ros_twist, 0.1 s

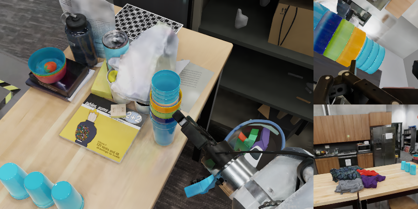R 565 256 263, 51 85 10, -49 19 85, 88. Camera 145 159 910, 54 20 -82, 35 -94 0

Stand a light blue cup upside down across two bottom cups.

twist: {linear: {x: 0.055, y: -0.003, z: 0.025}, angular: {x: -0.07, y: -0.75, z: -0.01}}
gripper: {position: 0.088}
